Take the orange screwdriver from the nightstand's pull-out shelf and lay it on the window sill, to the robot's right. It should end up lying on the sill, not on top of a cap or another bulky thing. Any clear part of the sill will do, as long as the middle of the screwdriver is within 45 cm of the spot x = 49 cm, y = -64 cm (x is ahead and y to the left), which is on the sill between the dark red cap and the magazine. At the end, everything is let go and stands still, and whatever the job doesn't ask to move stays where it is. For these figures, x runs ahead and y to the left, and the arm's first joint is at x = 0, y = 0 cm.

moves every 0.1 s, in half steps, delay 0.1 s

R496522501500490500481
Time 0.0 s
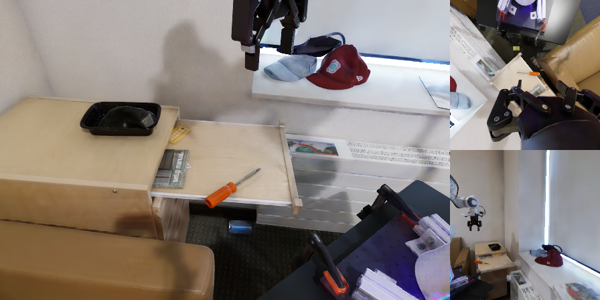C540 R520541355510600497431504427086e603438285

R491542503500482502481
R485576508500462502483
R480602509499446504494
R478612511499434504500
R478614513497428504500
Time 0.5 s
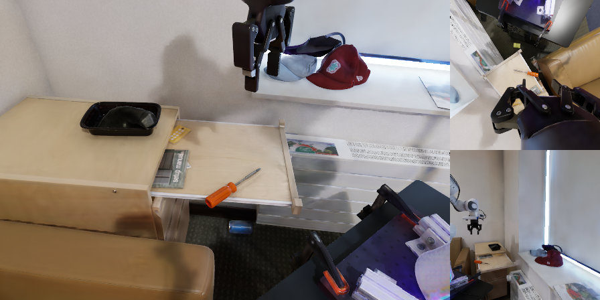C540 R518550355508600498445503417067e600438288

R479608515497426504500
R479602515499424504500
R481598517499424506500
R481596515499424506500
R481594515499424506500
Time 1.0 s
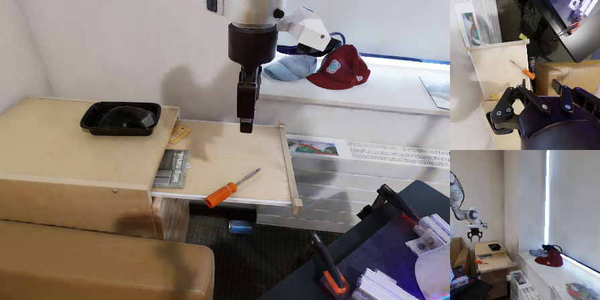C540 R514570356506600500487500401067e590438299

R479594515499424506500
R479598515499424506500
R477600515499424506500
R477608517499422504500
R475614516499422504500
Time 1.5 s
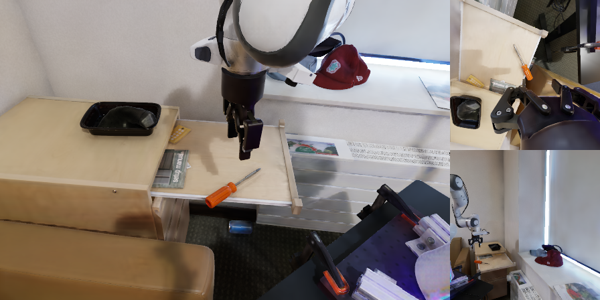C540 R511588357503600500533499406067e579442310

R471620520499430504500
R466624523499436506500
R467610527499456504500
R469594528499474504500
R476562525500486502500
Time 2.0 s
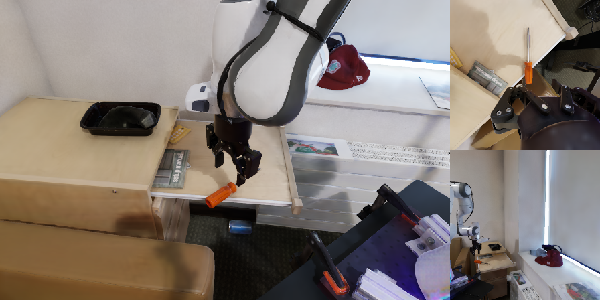C540 R507608358501600499566499425067e566450322

R480532521502492502500
R485512518502494502500
R489500517504494503500
R492496515504496503500
R494498513
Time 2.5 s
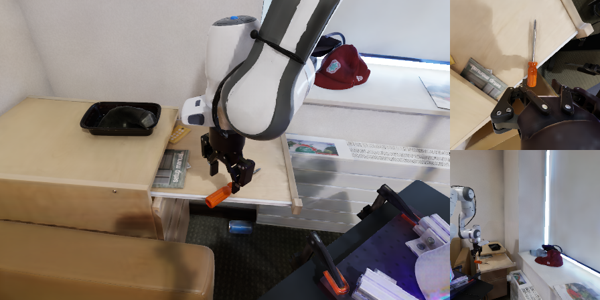C540 R505614359501600499568499427067e560455327

R496498512
R499500508
hold
hold
hold
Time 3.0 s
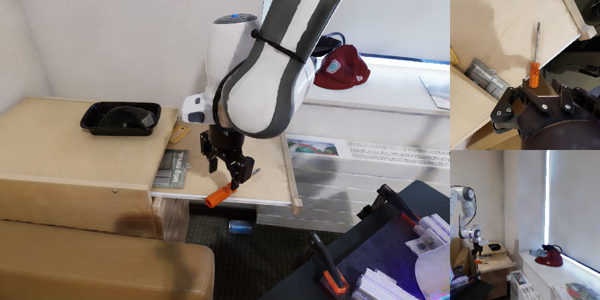C540 R505614361500600500569500428067e560455328

hold
R498518500
R497536504500504500500
R497558506500506500500
R497574506500508500500
R495572503500508500500
R494564501498508498500
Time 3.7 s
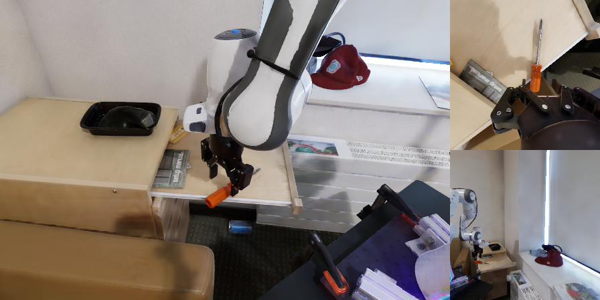C540 R505621362500600500569501427067e556459330

R494548501498506498500
R492534501
R491518503
R494508501502506500500
R496502499502506500500
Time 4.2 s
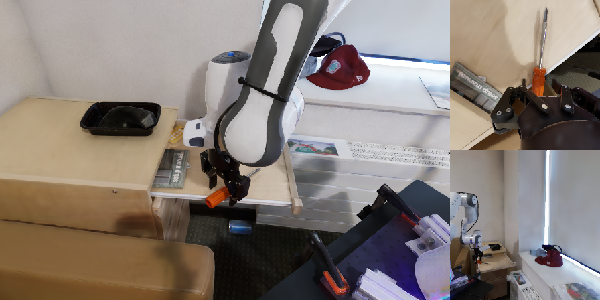C540 R505629362500600499568499427067e551465334

R496498497502506500500
R498498498500506500460
R498498498500506500460
R500498498500504500460
R500498498500504500460
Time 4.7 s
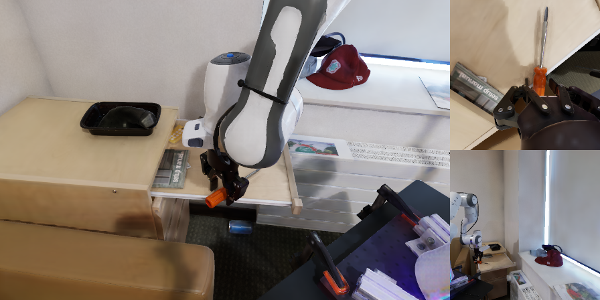C540 R504629362500600500567500426050e551466334

R500498498500502500460
R500498498500500500465
R500498498500500500470
R500498498500500500470
R500498498500500500470
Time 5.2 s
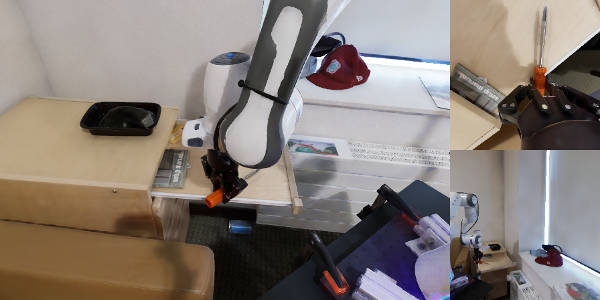C540 R504629362500600500566500425030e551465333

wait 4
R502476500
R504452501
R516418499
R531388493
R548386489
R556394489
R551426488
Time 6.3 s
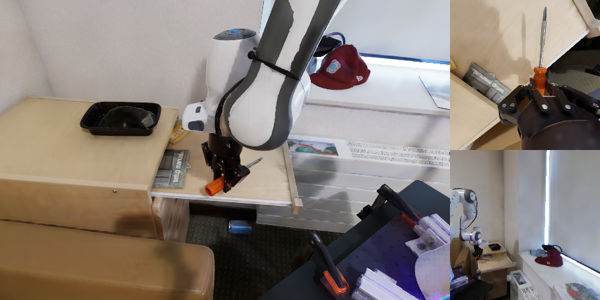C540 R505617362499600501566502425030e558458330

R538454488
R526476488496496497490
R518488491494496497490
R513490494494496497490
R511490496
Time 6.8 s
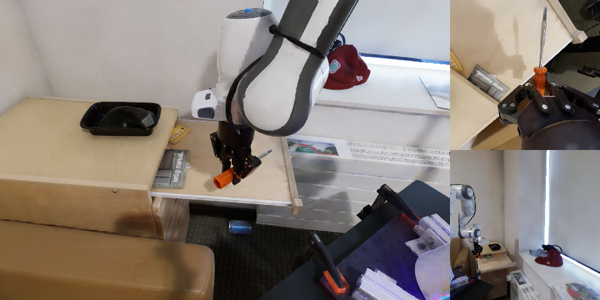C540 R509611361500600502566501425030e564452326

R507490497
R504490499
R500494498
R500496498
hold
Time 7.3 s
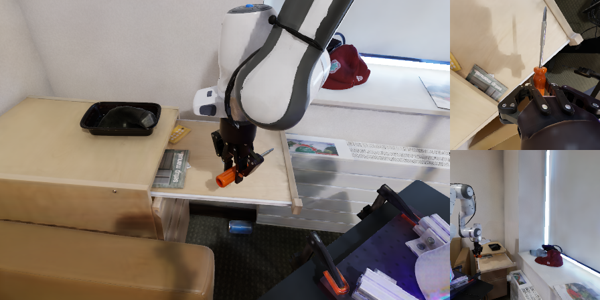C540 R510610361500600500567499426030e565451326

hold
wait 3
R514492512502504502490
R530484525
R558468545502508500490
R577452563502512500490
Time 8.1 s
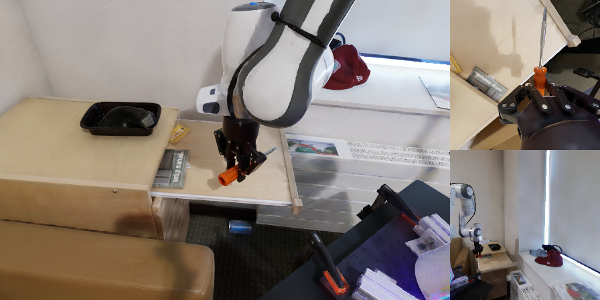C540 R513609363500600500566499424030e567450325

R599438576500516500490
R614426587500520500490
R624424590502522500490
R627424593502524500490
R631432593502526500490
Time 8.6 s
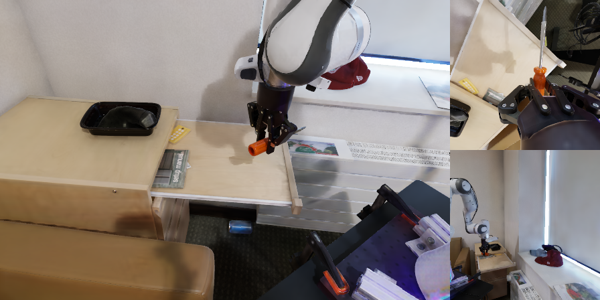C540 R532599379500600499556499417030e579445323

R631440595502528500490
R630450597502530500490
R630456601500530500490
R629464607500532500490
R628470613500532500490
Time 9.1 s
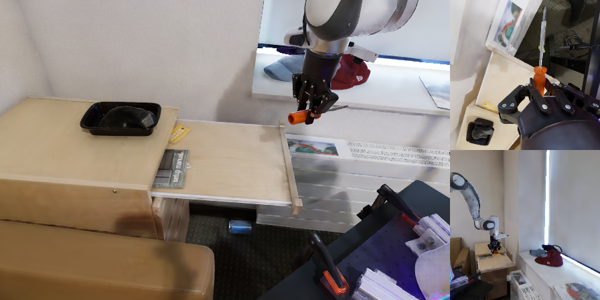C540 R558588396500600500539500408030e589442319

R627482617500532500490
R629492619500532500490
R628506623498530500490
R632516628498530500490
R633524632496530497490
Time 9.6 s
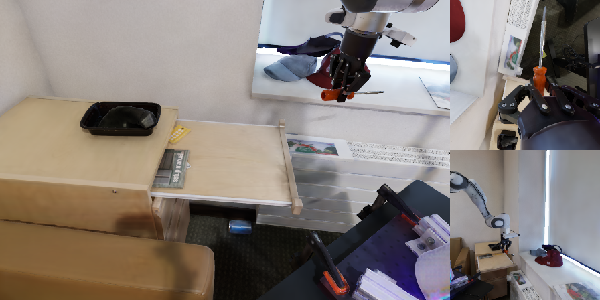C540 R583582414499600501519501402030e594443323

R635530635496530497490
R637532635496528497490
R639532635498526498490
R641532635498524498490
R643532636496524497490
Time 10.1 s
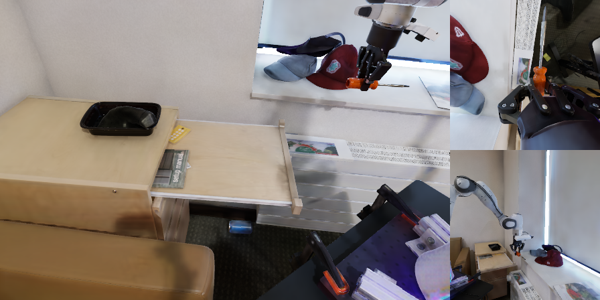C540 R608583434498600501500501400030e598450337

R642534638497520495490
R644536638497516495490
R644542638497510495490
R644548638497504495490
R632574628
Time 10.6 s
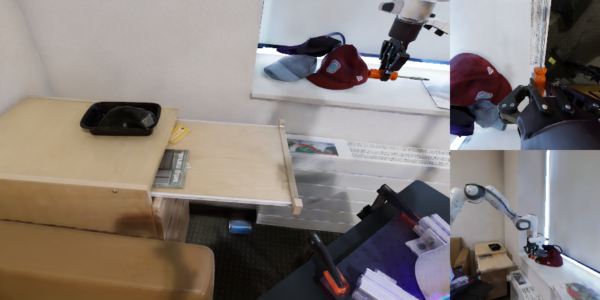C540 R633584454498600501488501401030e605462352

R617598618
R585614592
R556620571
R531608549
R516590537
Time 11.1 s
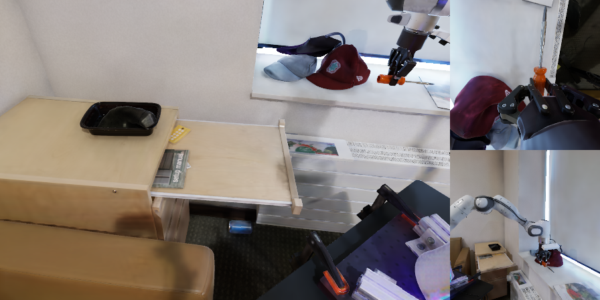C540 R651596468499600500488500401030e613480365

R512568528
R510554524
R511542518
R512534516
R510530514
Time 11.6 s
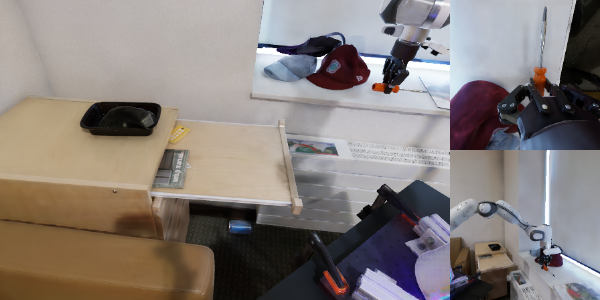C540 R651603471499600499488499401030e615487369

R510528512
R508528511
R509530509
R509528509
R507520507
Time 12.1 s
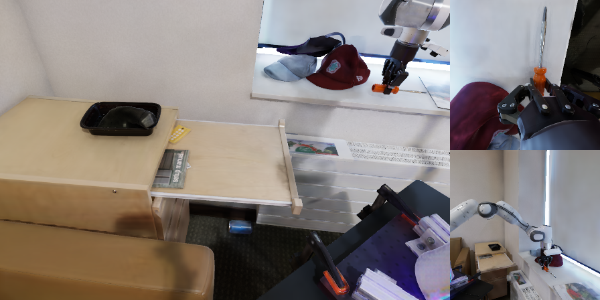C540 R652605471499600499489499401030e615489369

R505510507
R503500505
R504494503
R502494500
R502496498
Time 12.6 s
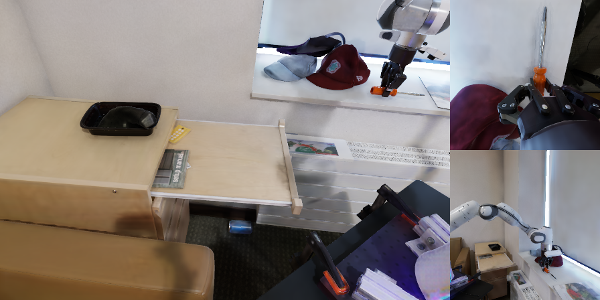C540 R652607473500600500489500401030e615492370

R501498496
R501498496
R501498494
R501498494
R501498494
R501498494
R501502494
R501506494
R499506494500500500540
R499504496500500500540
R499502496500500500540
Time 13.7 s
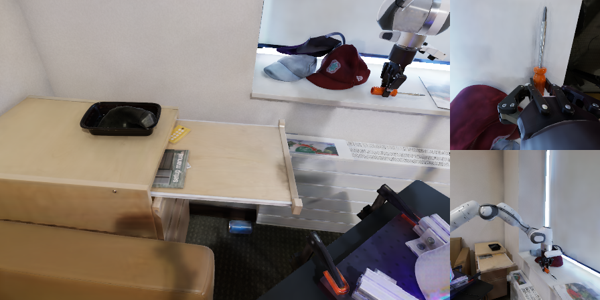C540 R653608473500600500488500401034e615492370

R498500498500500500540
R499500496500500500538
R499500496500500500529
R499500496500500500519
R499500496498500500510
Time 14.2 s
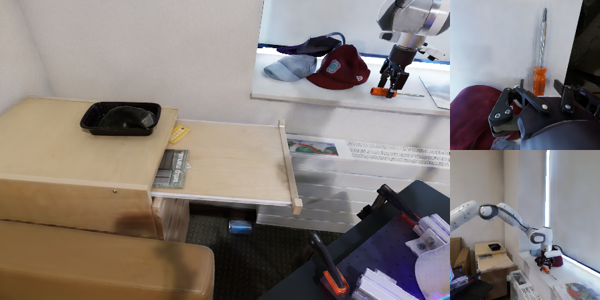C540 R653608473500600500488500401081e615492370

R498498498
R498498498
R498498498
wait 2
R496500497
R496500497
R496500497
hold
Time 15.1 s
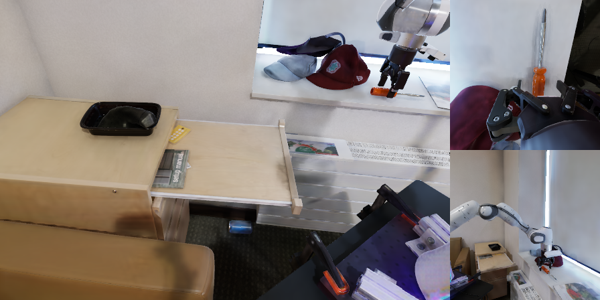C540 R653608472501600500488500401086e615492370

hold
hold
R500478500
R500456500
R499420496
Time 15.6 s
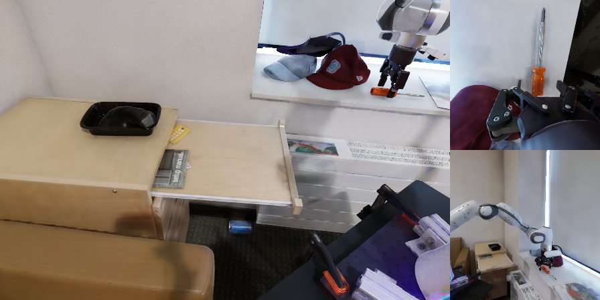C540 R653607472500600499488499401086e615490370

R498392490
R498376475
R496372463
R495396457
R495420457
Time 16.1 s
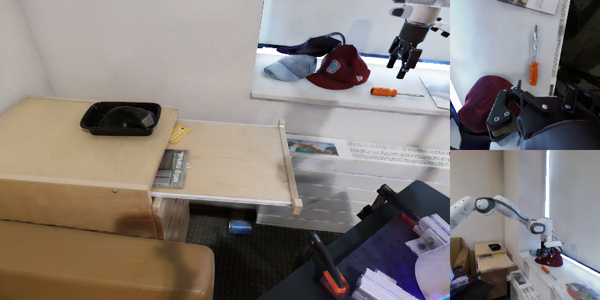C540 R652587471500600500489500401086e614480365

R497456465
R500484476
R502500486
R505506495
R506506499
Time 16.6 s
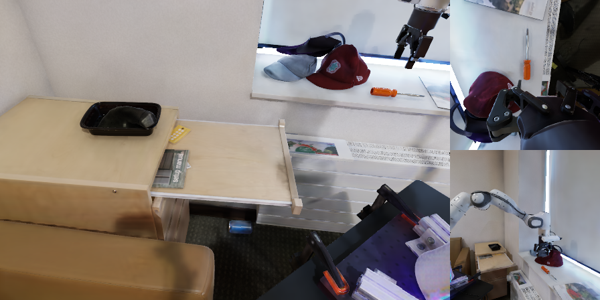C540 R651579466499600499488499401086e613472360

R508502503
R505502505
R505500507
R503502507
R501502506
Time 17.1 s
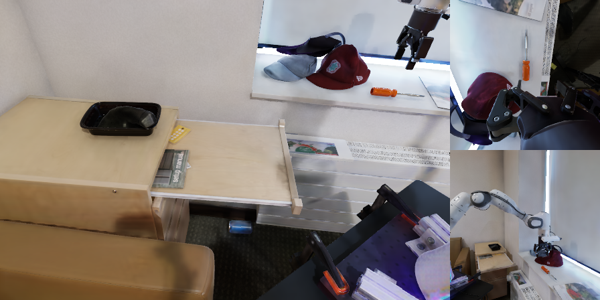C540 R652579465500600499488499401086e613472360

R501502506
R501502504
hold
hold
hold
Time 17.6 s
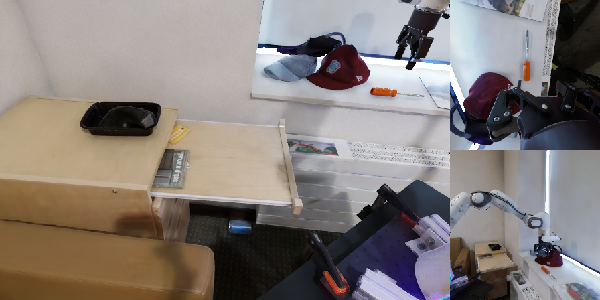C540 R652579466501600499488500401086e613472360

hold
hold
hold
hold
hold
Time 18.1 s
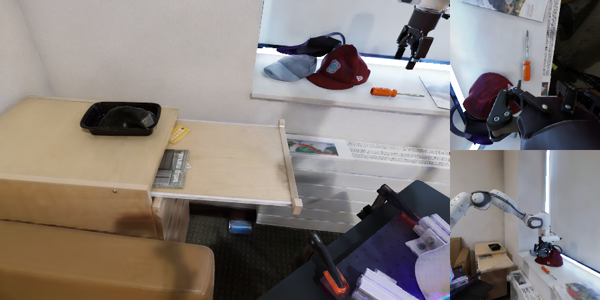C540 R652579466501600499488500401086e613472360

hold
hold
hold
hold
hold
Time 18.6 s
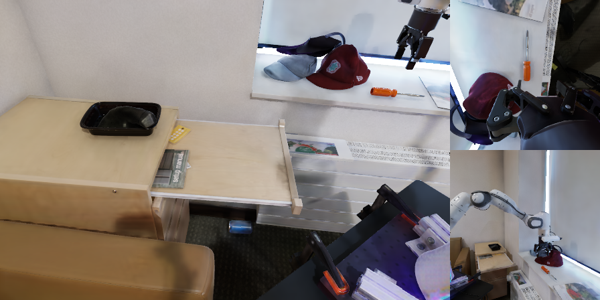C540 R652579466501600499488499401086e613472360

done
